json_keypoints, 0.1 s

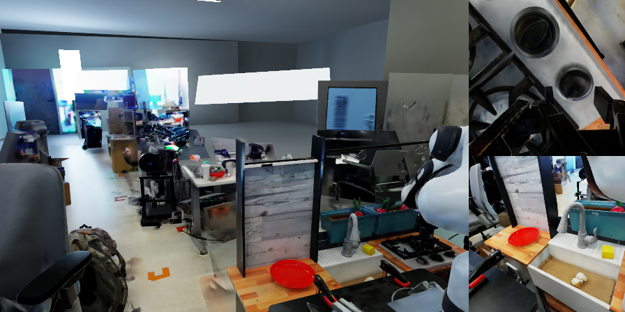R 519 -487 68, 1 -1 -100, -81 59 -1, 47. Camera -349 609 747, 94 -27 -23, -27 -96 0
{"arm": {"points": [518.1, -485.5, 187.8, 546.0, -506.8, 68.3, 492.0, -467.2, 67.4]}}

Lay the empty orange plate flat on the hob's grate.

{"arm": {"points": [500.9, -421.8, 238.0, 530.6, -442.2, 118.7, 477.9, -400.7, 117.4]}}
